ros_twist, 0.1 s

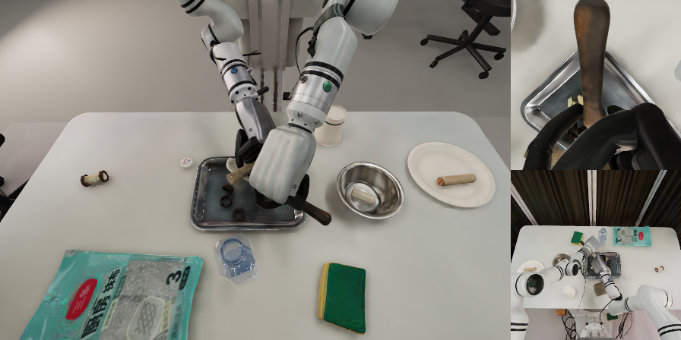R 480 -41 87, 29 -15 -95, 67 74 9, 20, tips -32 95 116, -51 112 136, -39 71 78, -49 76 61, -64 78 50. L 546 38 107, -11 0 -99, 76 -64 -9, 23, tips 20 95 120, 42 117 141, 33 73 79, 47 77 69, 61 81 58. Camera 719 7 469, -53 -6 -84, -5 100 -4

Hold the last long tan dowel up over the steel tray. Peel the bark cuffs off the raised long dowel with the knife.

right_twist: {linear: {x: 0.001, y: -0.004, z: -0.001}, angular: {x: 0.00, y: 0.00, z: 0.00}}
right_gripper: {position: 0.000}
right_thumb: {thumb_x: 0.000, thumb_y: 0.000, thumb_z: 0.000}
right_index: {index_x: 0.000, index_y: 0.000, index_z: 0.000}
right_middle: {middle_x: 0.000, middle_y: 0.000, middle_z: 0.000}
right_ring: {ring_x: 0.000, ring_y: 0.000, ring_z: 0.000}
right_little: {little_x: 0.000, little_y: 0.000, little_z: 0.000}
left_twist: {linear: {x: -0.053, y: 0.043, z: 0.000}, angular: {x: 0.00, y: 0.00, z: 0.00}}
left_gripper: {position: 0.000}
left_thumb: {thumb_x: 0.000, thumb_y: 0.000, thumb_z: 0.000}
left_index: {index_x: 0.000, index_y: 0.000, index_z: 0.000}
left_middle: {middle_x: 0.000, middle_y: 0.000, middle_z: 0.000}
left_ring: {ring_x: 0.000, ring_y: 0.000, ring_z: 0.000}
left_little: {little_x: 0.000, little_y: 0.000, little_z: 0.000}
